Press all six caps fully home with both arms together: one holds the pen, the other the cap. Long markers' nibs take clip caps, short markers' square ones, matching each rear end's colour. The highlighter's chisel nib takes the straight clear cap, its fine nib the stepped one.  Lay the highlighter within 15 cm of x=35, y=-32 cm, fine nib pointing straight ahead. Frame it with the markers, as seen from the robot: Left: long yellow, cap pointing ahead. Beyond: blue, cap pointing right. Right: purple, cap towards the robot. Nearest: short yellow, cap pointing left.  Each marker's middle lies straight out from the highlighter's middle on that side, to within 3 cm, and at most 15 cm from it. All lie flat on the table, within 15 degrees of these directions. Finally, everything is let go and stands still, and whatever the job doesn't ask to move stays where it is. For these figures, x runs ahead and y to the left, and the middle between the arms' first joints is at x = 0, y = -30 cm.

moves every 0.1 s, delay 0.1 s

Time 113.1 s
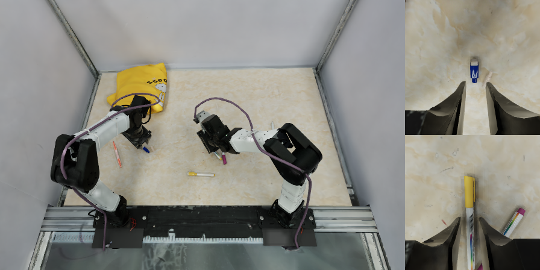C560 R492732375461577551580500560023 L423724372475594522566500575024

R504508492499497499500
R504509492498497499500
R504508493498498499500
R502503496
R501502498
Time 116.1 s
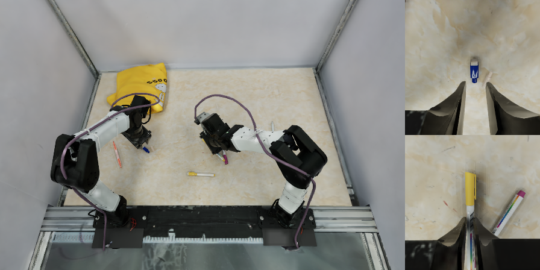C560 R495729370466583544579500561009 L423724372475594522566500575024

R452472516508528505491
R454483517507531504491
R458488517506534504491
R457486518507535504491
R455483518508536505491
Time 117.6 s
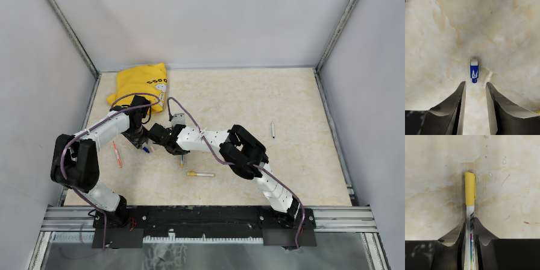C560 R465732370502582557600496503009 L423724372475594522566500575024

R489499513509504504491
R490500512509503504491
R490502512508503504491
R490502511508503504491
R490502510506502503491
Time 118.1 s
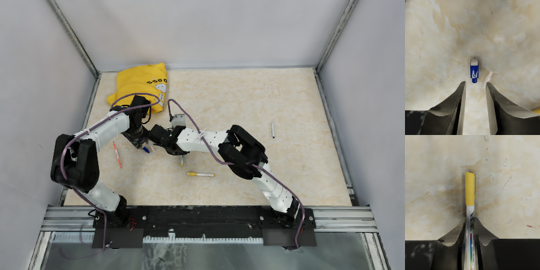C560 R464733371502580559600496501009 L423724372475594522566500575024

R491501509506502503491
R491501508505502503491
R491501508505502503491
R492501507505502503491
R492501507505502502491
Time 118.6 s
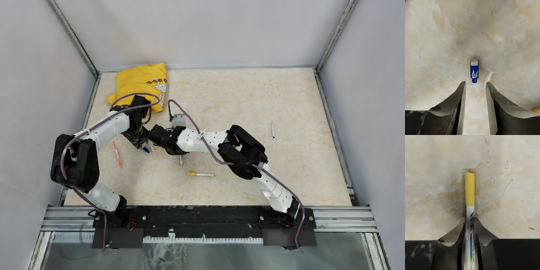C560 R464733372502579561600497500009 L423724372475594522566500575024

R494500504503501502491
R496499502
R497499502
R497499502
R497499501
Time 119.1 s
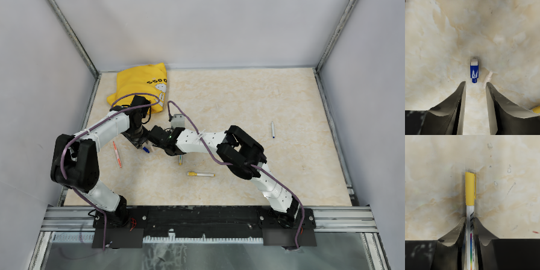C560 R463733373502577563600498499009 L423724372475594522566500575024

R498499501
R498499501
R498499501
hold
hold
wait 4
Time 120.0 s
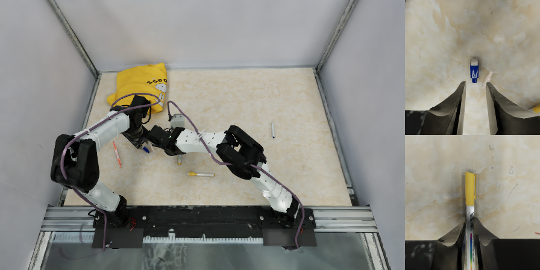C560 R462733374501577564600499499009 L423725372475594522566500575024

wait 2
R500500499500500500517
R500500499500500500517
R500500499500500500516
R503500499
R504500499
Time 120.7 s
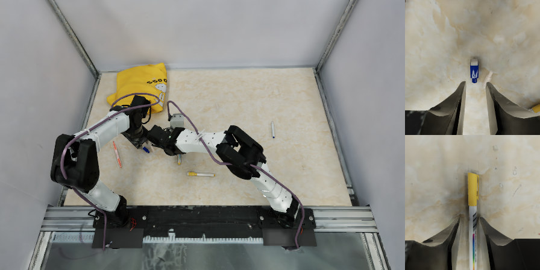C560 R461733374500577564600501499024 L423725372475594522566500575024

R504500499
R504500499
R504500499
R504500499
R504500499
R504500499
R503495499
R503490499
R503480499
R501470500
R498458502
R494448504503500504500
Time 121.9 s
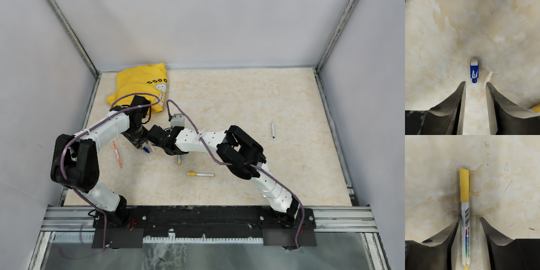C560 R464732373504579561600495499025 L423725372475594522566500575024

R493454504503500505500
R494462504503500505500
R495469503504500505500
R493471504504500506500
R491471505504500507500
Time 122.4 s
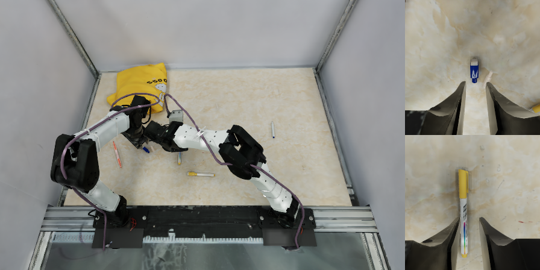C560 R464727372506580560600492500025 L423725372475594522566500575024

R490471506505500508500
R490473506505500508500
R492478504504500506500
R493487503503500504500
R495497502
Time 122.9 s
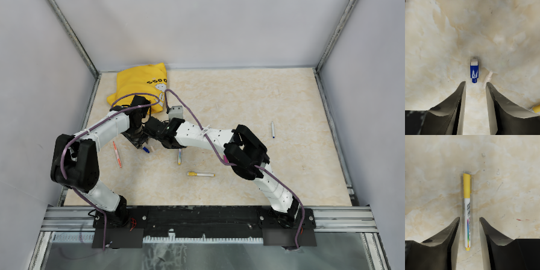C560 R463720373502578563600498499025 L423725372475594522566500575024

R498505501
R500506500
R501506500
R502506500
R502506500
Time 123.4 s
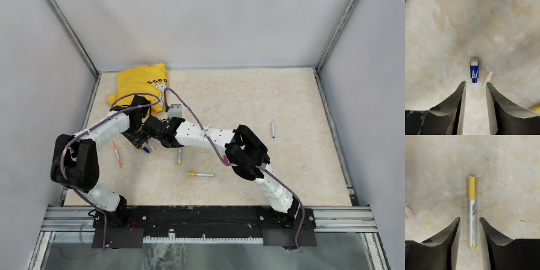C560 R461718374500577564600500499025 L423725372475594522566500575024

R502507500
R502507499
R502506499
R502506499
R511507501
R520507503498501499500
R534505506
R541494510498501501500
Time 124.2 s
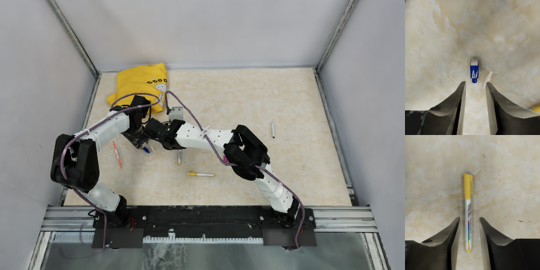C560 R464723373503578563600496499025 L423725372475594522566500575024

R538481515499501505500
R535475518500500507500
R535480515499499507500
R537487511498498505500
R540491510497498504500
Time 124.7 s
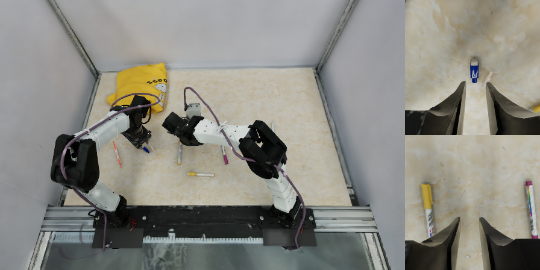C560 R481722377506579562600495495025 L423725372475594522566500575024

R540490511497498504500
R539490511497497505500
R539489511497497505500
R539490511497497505500
R534490509498497504500
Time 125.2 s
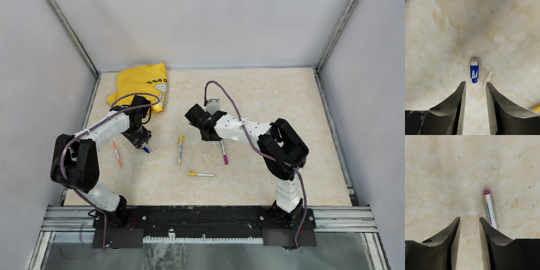C560 R499722380508581558600495493025 L423725372475594522566500575024

R535491509498496504500
R536492509498496504500
R538492509498496504500
R540492510498497504500
R539492510498496504500
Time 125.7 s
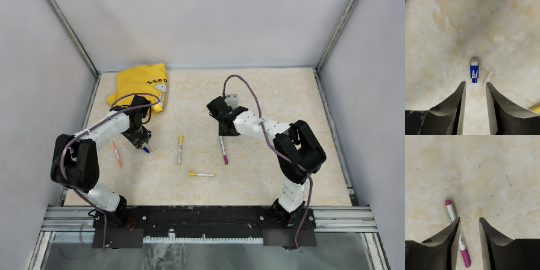C560 R516721384509583556599495491025 L423725372475594522566500575024

R538493509498495505500
R539493509498495505500
R539493509498495504500
R533493508499495504500
R533493508499495504500
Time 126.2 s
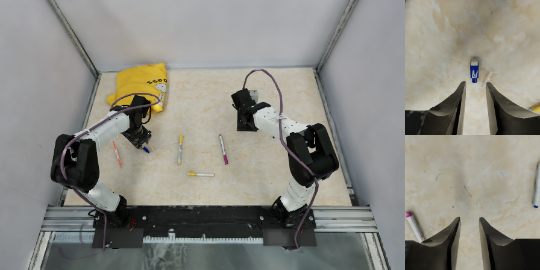C560 R534720388510585552599495489025 L423725372475594522566500575024

R534494508499495504500
R537493509499495504500
R539493509499495504500
R536492509500494504500
R531491509500494504500
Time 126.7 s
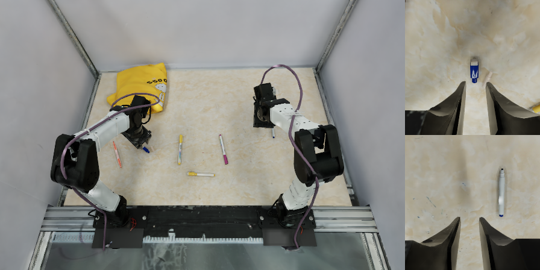C560 R551721391510587549599495488025 L423725372475594522566500575024

R522491509501494504500
R516493509501494504500
R511495510502494504500
R510498510502495504500
R508499510502496504500
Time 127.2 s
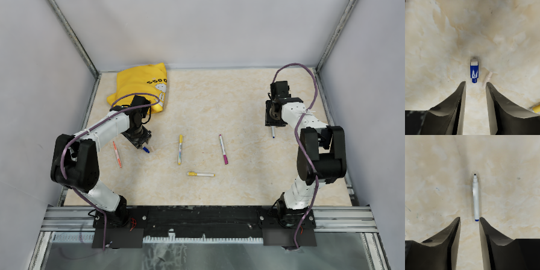C560 R561721391509588547599495489025 L423725372475594522566500575024

R506500510502496504500
R503500510502496504500
R500502509502497504500
R499503509502497504500
R498505509502497504500
